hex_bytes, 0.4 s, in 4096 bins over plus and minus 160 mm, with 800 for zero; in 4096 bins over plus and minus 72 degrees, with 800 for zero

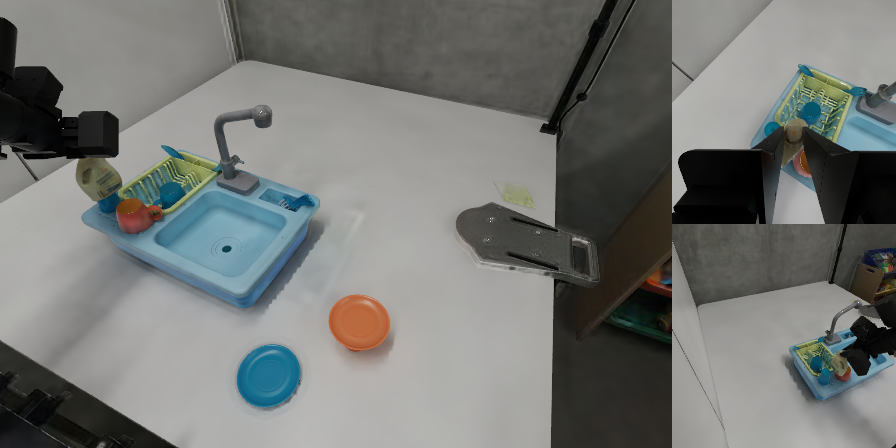R -404 326 487, -3 75 67, 100 0 4, 15. Camera 576, 1 71 71, 100 -1 0

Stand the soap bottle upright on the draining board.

74A7F18B6800800800E4E
